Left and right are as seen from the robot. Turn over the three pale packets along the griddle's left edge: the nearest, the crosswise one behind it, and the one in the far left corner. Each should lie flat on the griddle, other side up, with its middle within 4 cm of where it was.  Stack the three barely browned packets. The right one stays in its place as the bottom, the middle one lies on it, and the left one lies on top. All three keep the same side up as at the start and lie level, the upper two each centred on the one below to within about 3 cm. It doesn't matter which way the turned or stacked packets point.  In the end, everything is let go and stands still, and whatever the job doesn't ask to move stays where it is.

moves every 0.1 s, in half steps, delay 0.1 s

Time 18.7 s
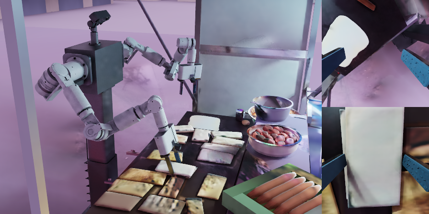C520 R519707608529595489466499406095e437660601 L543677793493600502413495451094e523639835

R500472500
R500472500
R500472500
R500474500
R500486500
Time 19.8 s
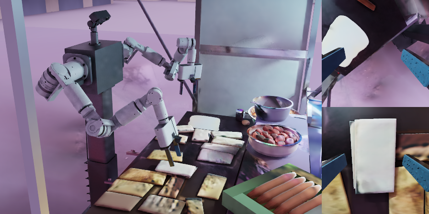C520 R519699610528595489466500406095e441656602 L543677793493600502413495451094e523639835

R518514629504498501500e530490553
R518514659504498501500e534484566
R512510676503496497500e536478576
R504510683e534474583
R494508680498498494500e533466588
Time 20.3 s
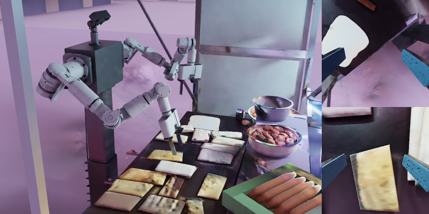C520 R523703648529595493466503406095e448652617 L543677793493600502413495451094e523639835

R488502670494498489500e529464587
R484502652493498487500e522462586
R483498631495500487500e515462579
R485496607495500485500e510464571
R490496584495500485500e506470559
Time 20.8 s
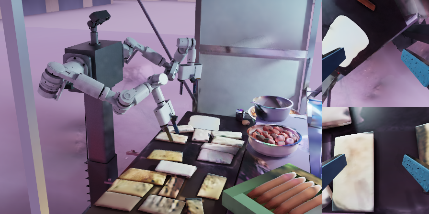C520 R520704687538592489465503406095e455643638 L543677793493600502413495451094e523639835

R494494560496500489500e503476545
R495496534497500492500e501486527
R498498513e501494510
hold
hold
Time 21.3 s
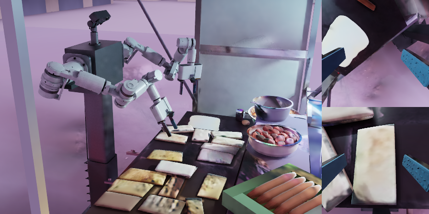C520 R518703698545588486465503406095e455638647 L543677793493600502413495451094e523639835

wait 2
R501512502
R501524502500498500500
R499528503
R500528500
R500526500
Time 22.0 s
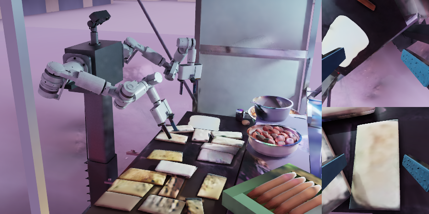C520 R519707699545588487466503406095e455640647 L543677793493600502413495451094e523639835

R500518500
R500514500
R499512498
R500506500500500500493
R500502500500500500493
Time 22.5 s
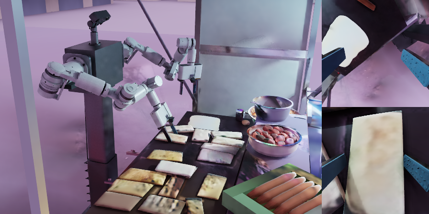C520 R518711699545588487466503406093e454642647 L543677793493600502413495451094e523639835

R500500500500500500487
R500500500500500500487
R500500500500500500487
R500500500500500500487
R500500500500500500487
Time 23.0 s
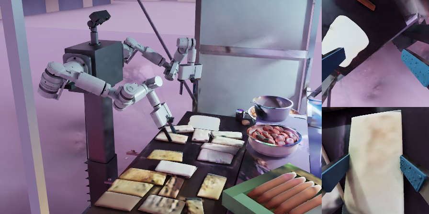C520 R519712698545588487466503406077e454642647 L543677793493600502413495451094e523639835

R500500500500500500487
R500500500500500500493
R500500500500500500493
R500488500500500500493
R500476500
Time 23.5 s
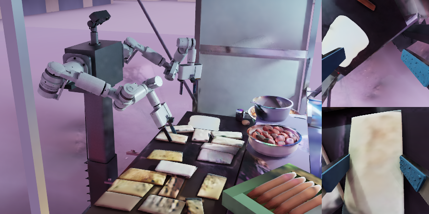C520 R518711698545588487466503406076e454642647 L543677793493600502413495451094e523639835

R500472500
R500472500
R500472500
R502470499
R502478499
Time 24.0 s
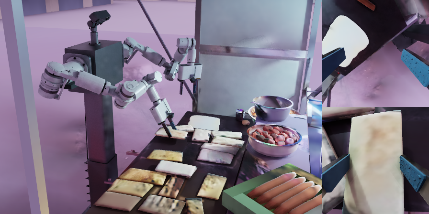C520 R518705699545588487466503406076e455639647 L543677793493600502413495451094e523639835

R500490500
hold
hold
hold
hold
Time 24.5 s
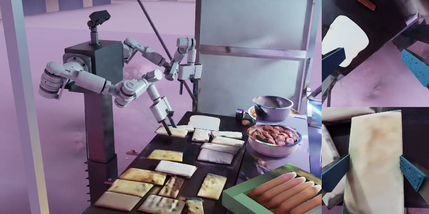C520 R518703699545588487466503406076e456638646 L543677793493600502413495451094e523639835

hold
R503502490e501500491
R513506464e504502469
R523510428499500503490e506502439
R531510391e506500411
R532506363499500503490e502496385
R529502343e491490367
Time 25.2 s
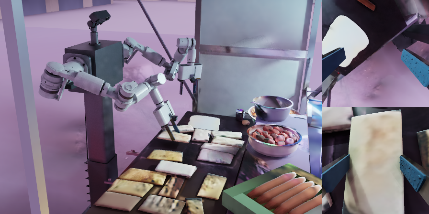C520 R523704682544589487467502406076e456638632 L543677793493600502413495451094e523639835

R524494328e479484359
R513486321e465478353
R500478322e454472357
R488470330e442468366
R479468346e434466379
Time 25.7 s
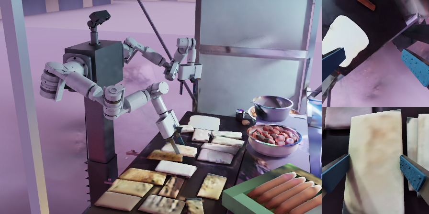C520 R526701638543589487467502406076e448633597 L543677793493600502413495451094e523639835

R473468370501500497490e433468396
R472470391e436472416
R476476421e450478442
R486486456e470488468
R494494483e486496486
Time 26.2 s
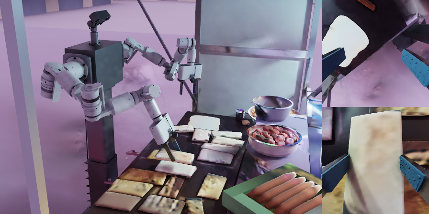C520 R520694610544589487467502406076e435626575 L543677793493600502413495451094e523639835

R499498496
hold
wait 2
R500512500
R500524500
R500530500
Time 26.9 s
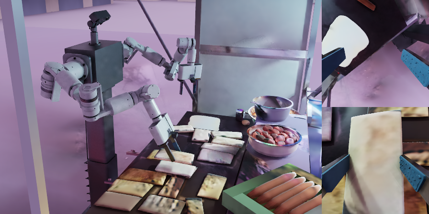C520 R520694609544589487467503405076e433626574 L543677793493600502413495451094e523639835

R500530500
R500530500
R500528500
R498526501
R498522501
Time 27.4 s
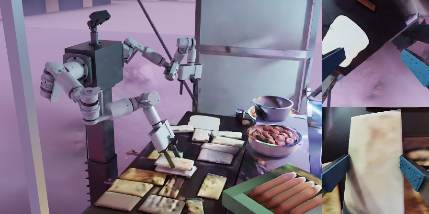C520 R520702609544589487468502405076e433630574 L543677793493600502413495451094e523639835

R500512500499500498518
R500502500499500498518
R500500500500500500511
hold
hold
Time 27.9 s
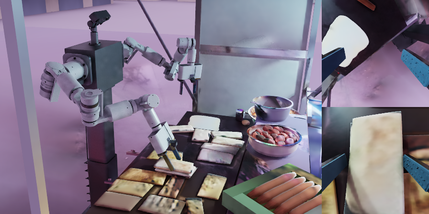C520 R520704609545588487468502405093e432631574 L543677793493600502413495451094e523639835

hold
R500488500
R500476500
R500470500
R500472500
R500472500
R500470500
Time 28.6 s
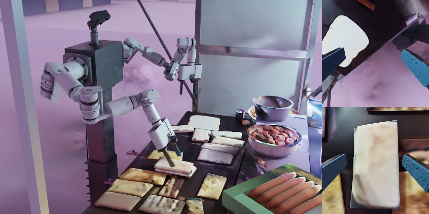C520 R520698609545589487467503405093e433628574 L543677793493600502413495451094e523639835

R500474500
R500488500
hold
hold
hold
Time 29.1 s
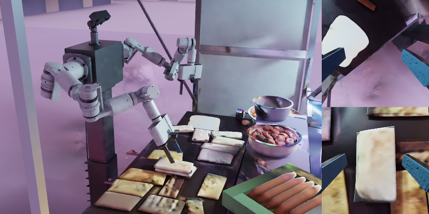C520 R520694609545588487467503405093e433626574 L543677793493600502413495451094e523639835

R500500513
R500498523501498497500
R498498530501496496500
R497500529
R497500529499496496500
R499500528
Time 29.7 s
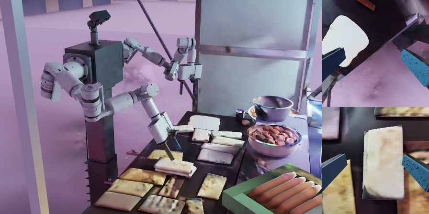C520 R520693615547587488469504405093e435626575 L543677793493600502413495451094e523639835

R499500528499496498500
R499500528499496498500
R499500526501498496500
R497500529501498496500
R497500529499496498500
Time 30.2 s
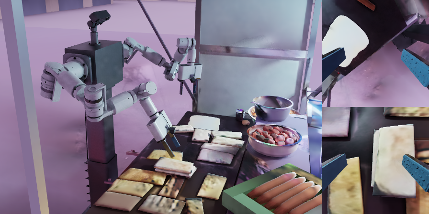C520 R519693622550586489472504404093e437628577 L543677793493600502413495451094e523639835

R497500529499496498500
R497500529499496496500
R497500529
R498500530499496498500
R499500528
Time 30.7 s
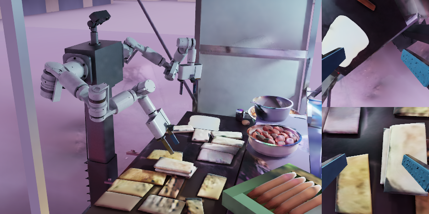C520 R519693630553584490475504403093e439629580 L543677793493600502413495451094e523639835

R499502526501498496500
R497500529501496496500
R497500529e512490511
R499500528499496498500e513488512
R500500530499496496500
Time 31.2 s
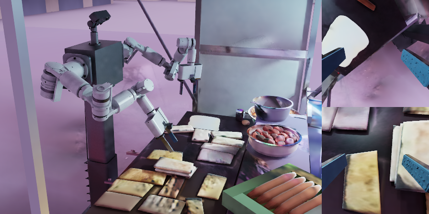C520 R518694637555583492478504402093e441629584 L543677793493600502413495451094e523639835

R498500530499496496500
R498500530
R499500526501498497500
R497502527501496496500
R497502527
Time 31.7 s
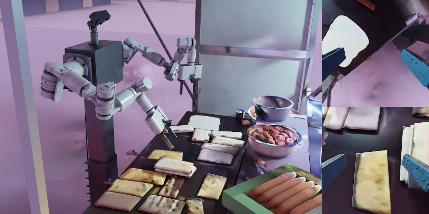C520 R518693644558581493482505402093e444629587 L543677793493600502413495451094e523639835

R497500529499498498500e514488516
R500500530499496496500e514486516
R500500530499496496500
R497502529499496496500
R497500529
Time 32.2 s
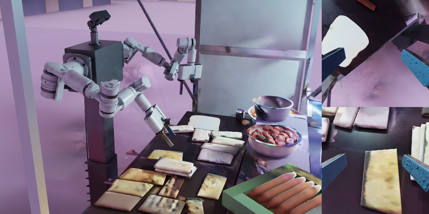C520 R517694652560580494485504401093e447629592 L543677793493600502413495451094e523639835

R499500526501496497500
R499502528
R497502529499498498500e513494519
R498502530499496496500e514492521
R497502529499496496500
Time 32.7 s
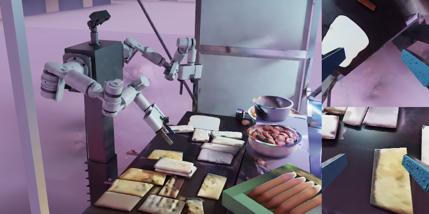C520 R516694659562578496488504401093e450629596 L543677793493600502413495451094e523639835

R497502529499496496500
R498502530
R497502529501498497500
R499502526501496497500
R499502526499496496500e511492519
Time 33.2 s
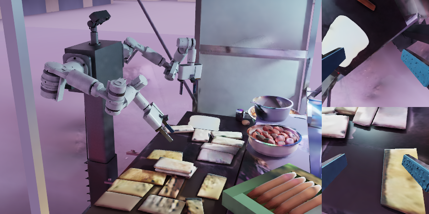C520 R516694666565576497491504401093e452630601 L543677793493600502413495451094e523639835

R497502529e512490523
R498500530499496498500
R498502530501496496500
R497502529
R498504530499496498500
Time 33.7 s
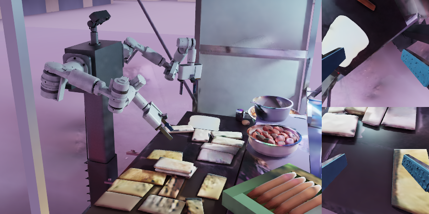C520 R516695674567574499494504400093e454630607 L543677793493600502413495451094e523639835

R498502530499496498500
R497502527499496498500
R499502526499496496500
R499504528
R497504529501498497500
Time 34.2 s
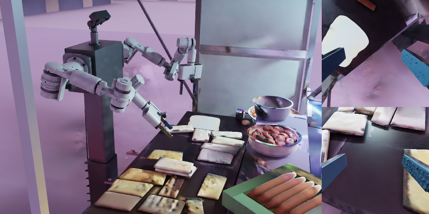C520 R515695681569573501497503400093e456631612 L543677793493600502413495451094e523639835

R497504529501496496500e505498521
R497504529e506498523
R496502531499496498500
R498502530499496498500
R499504528499496496500
